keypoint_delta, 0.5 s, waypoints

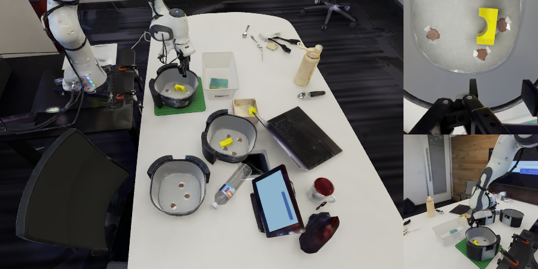R -90 950 1042, 5 100 -1, 26 -1 97, 52. Camera 1120, 0 83 55, 100 0 0

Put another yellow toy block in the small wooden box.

R461489510481501499492502505
